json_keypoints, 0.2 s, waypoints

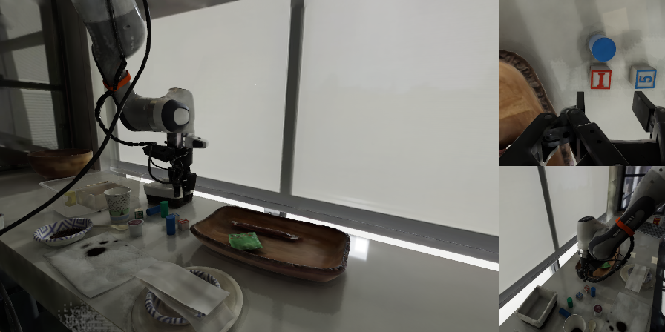R 568 118 122, -1 1 -100, 25 97 1, 52. Camera 1 -468 407, 85 49 -21, 50 -86 3
{"arm": {"points": [569.6, 116.7, 242.2, 559.6, 83.8, 121.8, 577.3, 153.1, 122.6]}}

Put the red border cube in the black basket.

{"arm": {"points": [576.0, 117.0, 230.1, 566.5, 82.1, 110.1, 585.2, 152.0, 110.1]}}
